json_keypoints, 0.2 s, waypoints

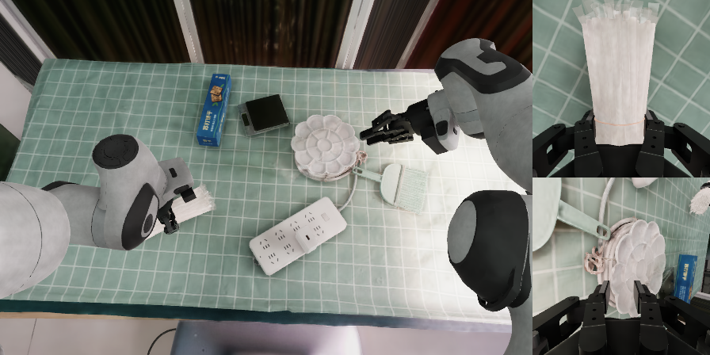R 658 -274 70, 0 74 -67, 1 67 74, 28. L 464 215 39, -1 0 -100, -88 -47 0, 45. Camera 209 -24 860, 40 1 -92, 0 -100 -1
{"right": {"points": [658.4, -363.6, 149.7, 657.9, -290.4, 51.6, 658.3, -258.2, 87.5]}, "left": {"points": [464.7, 214.4, 158.9, 435.0, 199.8, 39.1, 492.5, 230.0, 38.7]}}

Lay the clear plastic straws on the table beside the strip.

{"right": {"points": [658.0, -343.3, 129.0, 658.7, -271.9, 29.6, 659.3, -238.9, 65.1]}, "left": {"points": [465.1, 213.6, 147.7, 453.8, 208.2, 27.8, 475.6, 219.6, 27.7]}}
